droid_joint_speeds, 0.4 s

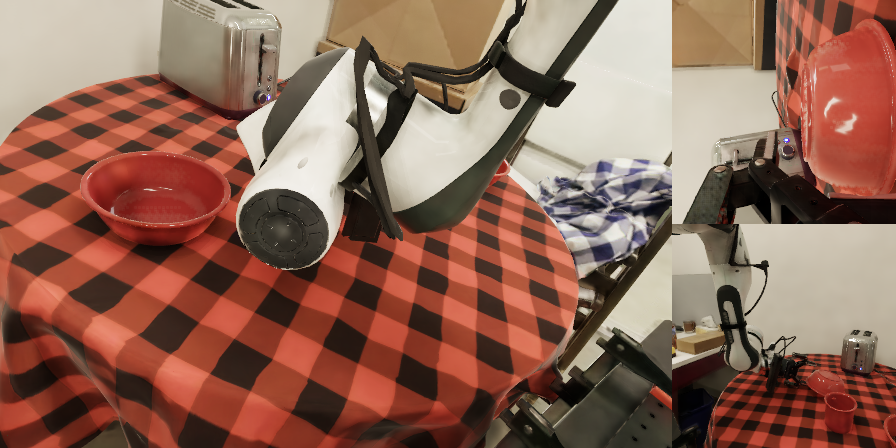R joints 21 41 1 -120 -111 110 72, 630 34 74, 71 -66 -25, -18 17 -97, 79. Camera 186 419 349, 57 -60 -55, -59 -77 24

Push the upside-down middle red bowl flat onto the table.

[-0.21, -0.01, 0.05, 0.08, 0.07, 0.49, -0.19, 0.01]
